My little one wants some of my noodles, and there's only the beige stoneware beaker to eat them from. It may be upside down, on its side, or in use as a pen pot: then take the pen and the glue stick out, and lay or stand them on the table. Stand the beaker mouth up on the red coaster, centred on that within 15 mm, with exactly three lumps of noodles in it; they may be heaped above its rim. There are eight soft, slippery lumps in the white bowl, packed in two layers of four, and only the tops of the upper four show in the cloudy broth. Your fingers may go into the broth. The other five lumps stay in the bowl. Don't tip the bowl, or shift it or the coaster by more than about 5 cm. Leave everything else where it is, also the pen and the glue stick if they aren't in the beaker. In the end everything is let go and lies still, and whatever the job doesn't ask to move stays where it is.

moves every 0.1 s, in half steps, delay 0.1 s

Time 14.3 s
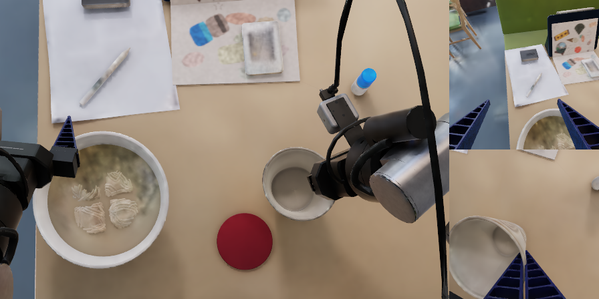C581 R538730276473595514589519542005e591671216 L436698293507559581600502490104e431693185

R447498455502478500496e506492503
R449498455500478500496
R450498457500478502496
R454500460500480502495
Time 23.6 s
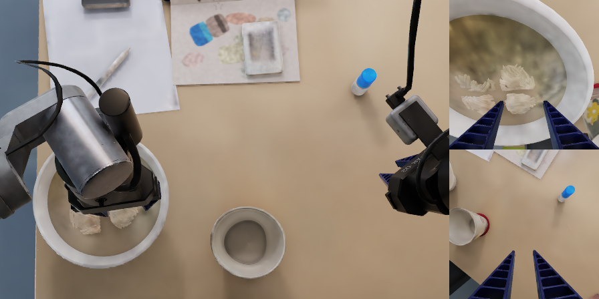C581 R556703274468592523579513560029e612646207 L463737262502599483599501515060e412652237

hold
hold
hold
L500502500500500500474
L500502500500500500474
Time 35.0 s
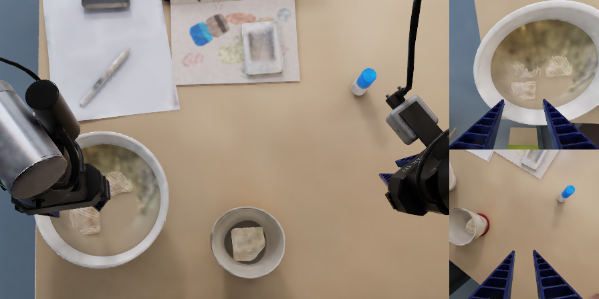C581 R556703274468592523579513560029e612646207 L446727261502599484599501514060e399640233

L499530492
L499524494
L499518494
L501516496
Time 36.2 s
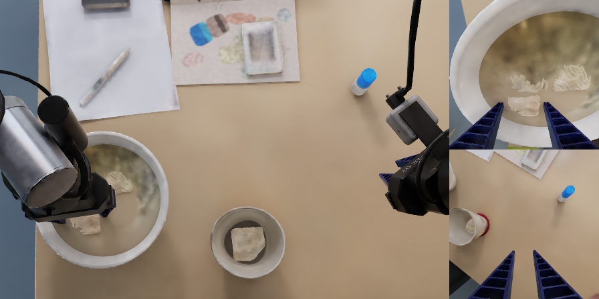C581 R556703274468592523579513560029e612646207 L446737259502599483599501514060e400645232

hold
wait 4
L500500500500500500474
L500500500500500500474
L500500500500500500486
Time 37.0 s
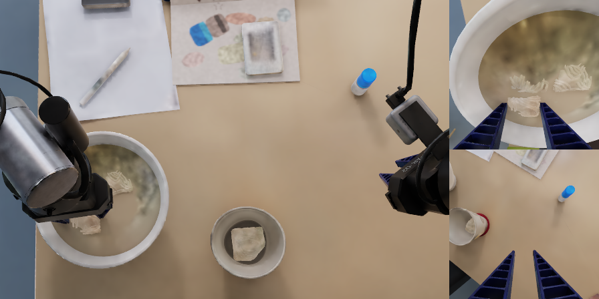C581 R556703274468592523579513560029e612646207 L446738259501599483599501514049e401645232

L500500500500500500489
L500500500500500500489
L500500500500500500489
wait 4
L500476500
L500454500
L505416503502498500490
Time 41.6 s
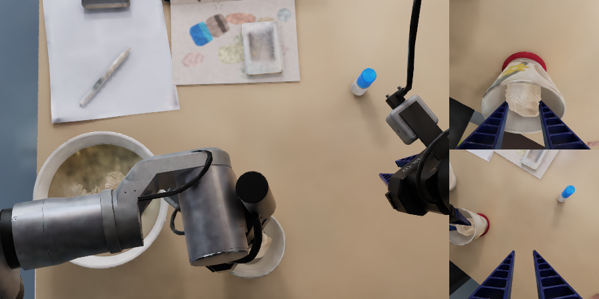C581 R556703274468592523579513560029e612646207 L510737250514598489560500580046e436657241

hold
hold
hold
hold
L500498500500500500514
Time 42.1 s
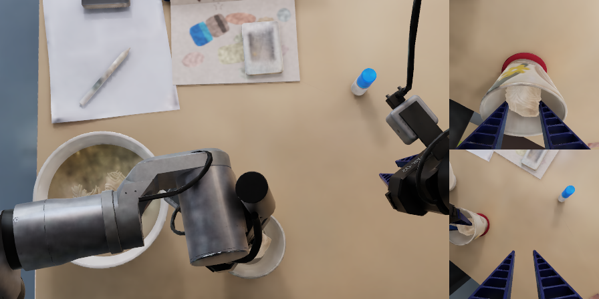C581 R556703274468592523579513560029e612646207 L510738250514598489560501580046e436657241

L500498500500500500508
hold
hold
hold
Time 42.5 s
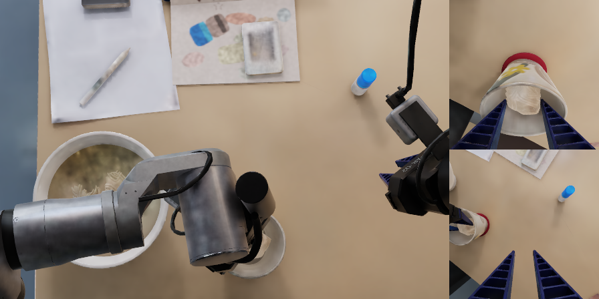C581 R556703274468592523579513560029e612646207 L510738250514598489560501580053e436657241

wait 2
L500482500
L500466500
L489434510500494502500
L476412515501488506500
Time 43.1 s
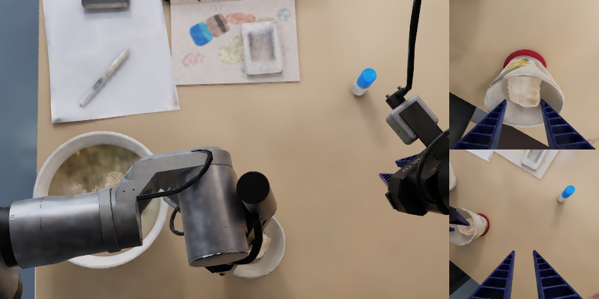C581 R556703274468592523579513560029e612646207 L509733250513599489559502581053e435655242

L459432528505482507500
L448466530505476509500
L455486522501480510500e477496497
L455490524501480510500e479500497
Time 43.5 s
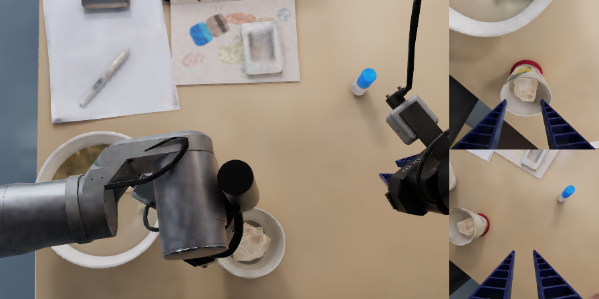C581 R556703274468592523579513560029e612646207 L500721254508599492547503588053e429648244

L443496528504474512500
L455498522503480508500
L458498520501480508500
L443498528502474512500
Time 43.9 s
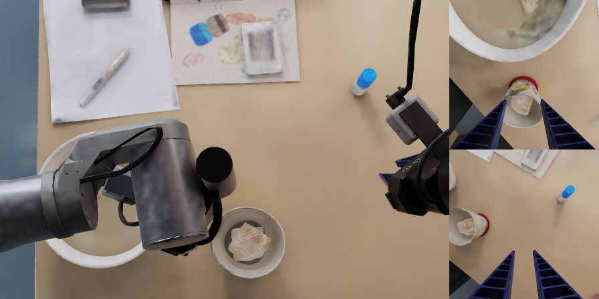C581 R556703274468592523579513560029e612646207 L492720259503600495534504594053e425648243

L453498525503480510500
L455498524503480508500
L443496528504474512500
L453498525501480510500e484476502
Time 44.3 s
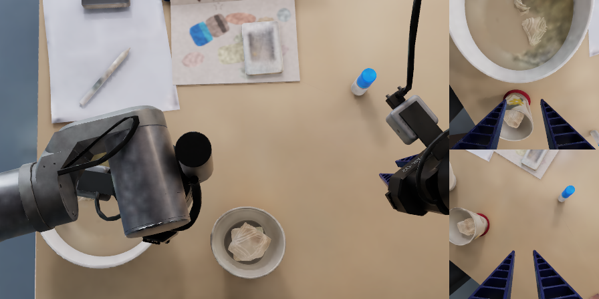C581 R556703274468592523579513560029e612646207 L480720264495600496516505599053e421645243

L459498522501482508500e486474504
L451498525503478510500
L453500523503480510500
L474500514501488506500
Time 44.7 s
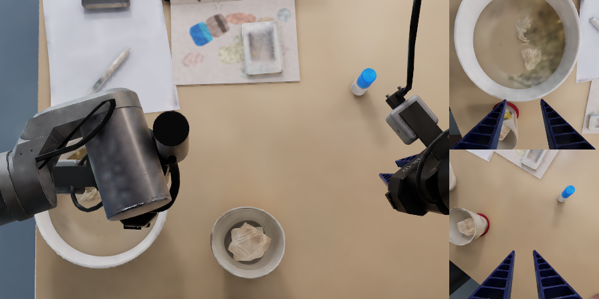C581 R556703274468592523579513560029e612646207 L471719269489599496501504600053e417642243

L477500511501490506500
L475500512501490506500
L473500512501490504500e492480503
L479500511501490504500e494478503
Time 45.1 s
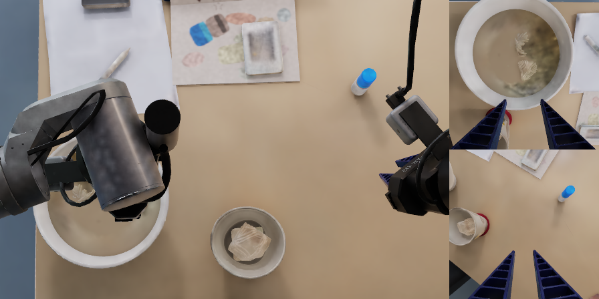C581 R556703274468592523579513560029e612646207 L467719271486599496494503600053e417641243

L481500511503492504500
L487502506502496502500
L487502506501496504500
L488502504501494504500
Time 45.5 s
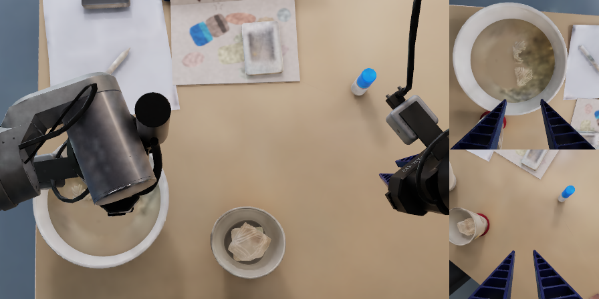C581 R556703274468592523579513560029e612646207 L463719273484599496488502599053e415638243

L488500504500494502500
L488500504
L492502503e500486502
Le503486504
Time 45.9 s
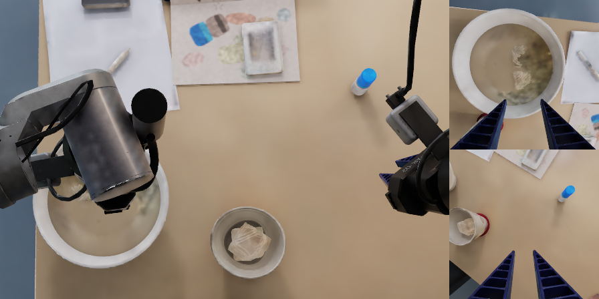C581 R556703274468592523579513560029e612646207 L461719274483599496486502599053e415637243

L496500503
hold
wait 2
L498532502500498502507
L499558504500498502507
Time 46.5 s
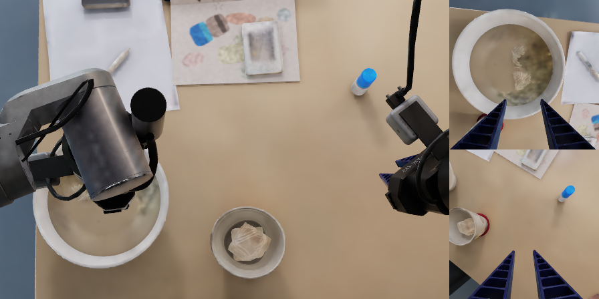C581 R556703274468592523579513560029e612646207 L461720275483598496485501599054e415636243

L500552498
L496540499
L496538499
L495538495
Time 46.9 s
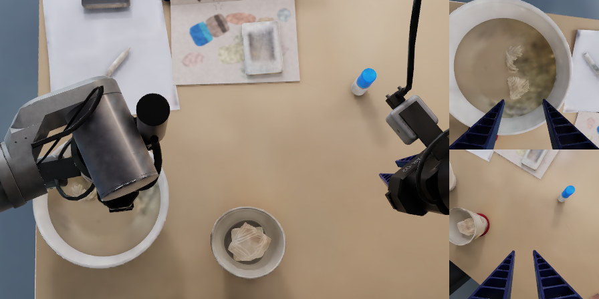C581 R556703274468592523579513560029e612646207 L460729275483598496484501599059e417641243

L497530496
L498524498
L498520498
L498516498
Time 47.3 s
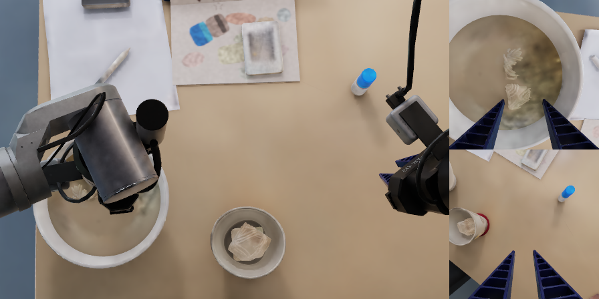C581 R556703274468592523579513560029e612646207 L460734275482598496484501599059e417644242

L500514498
L500514498
L500514498
L500514498
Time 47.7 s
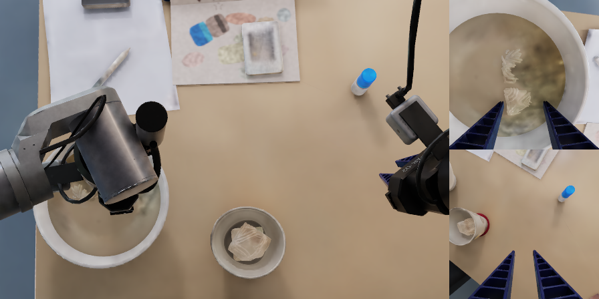C581 R556703274468592523579513560029e612646207 L459738275482598496484501599059e418645242

L500510498
L500504498e497512494
hold
L504500497
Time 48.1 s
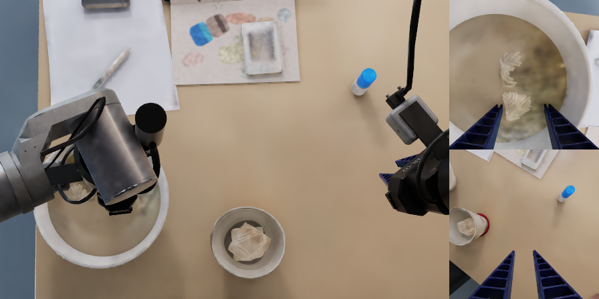C581 R556703274468592523579513560029e612646207 L458739275482598496484501599059e418647241

hold
hold
L502500500500502498475
L502500500500502498475
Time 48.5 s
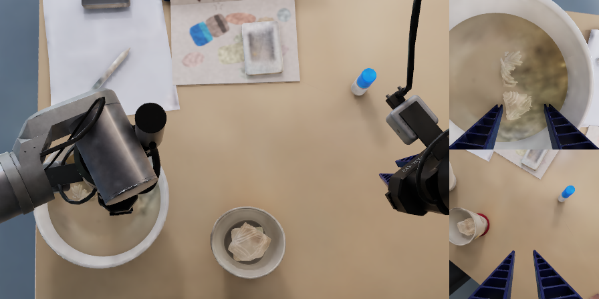C581 R556703274468592523579513560029e612646207 L459739275482598496485501599054e418647241

L500500500500500500486
L500500500500500500487
L500500500500500500488
L500500500500500500488
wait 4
L500482500
L500462500
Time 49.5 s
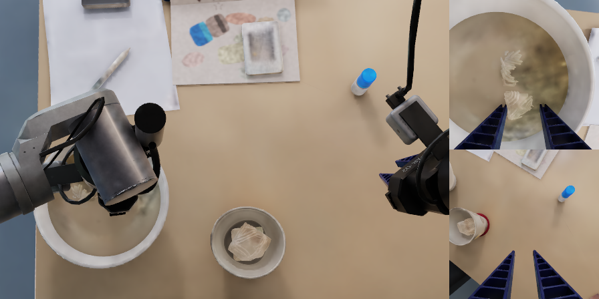C581 R556703274468592523579513560029e612646207 L459739274483598496485502599047e417646241

L503424504
L502396502
L531402492
L559422478
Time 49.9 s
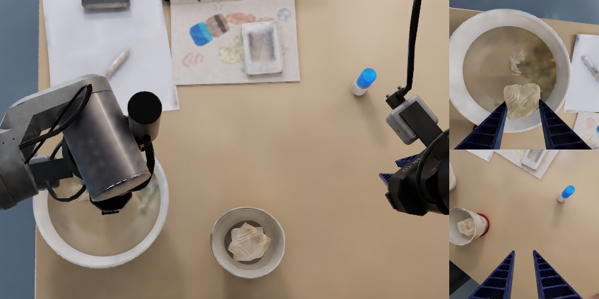C581 R556703274468592523579513560029e612646207 L460723274482598495484502599047e416640243

L572458468
L569486470
L564498467
L539500478
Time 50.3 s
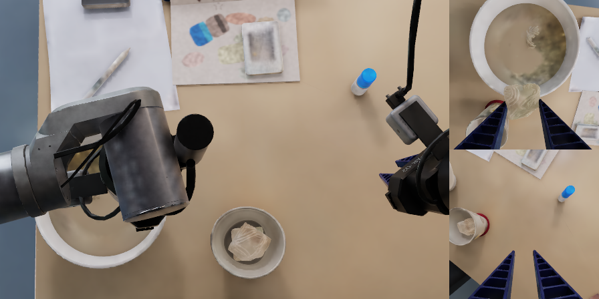C581 R556703274468592523579513560029e612646207 L472715268483598496484501599047e422637245

L540500480
L553500472e546484512
L566500467e556480512
L536500485
